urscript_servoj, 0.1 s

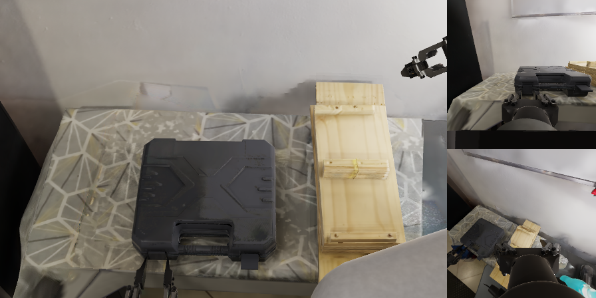R joints 17 14 -36 138 155 -34 79, 412 -206 359, 53 10 -84, 15 -99 -2, 89. L joints 54 -30 45 -87 -41 -43 -28, 398 241 28, 92 -34 -19, -35 -94 0, 37. Camera -49 230 994, 54 -15 -83, -31 -95 -4
servoj([0.2941, 0.2493, -0.6285, 2.4001, 2.7013, -0.5944, 1.3798]) # right
rq_move(0) # right
servoj([0.9441, -0.5268, 0.7846, -1.5204, -0.7095, -0.7561, -0.4870]) # left
rq_move(148) # left

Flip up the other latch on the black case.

servoj([0.9439, -0.5268, 0.7846, -1.5201, -0.7103, -0.7562, -0.4850]) # left
rq_move(198) # left
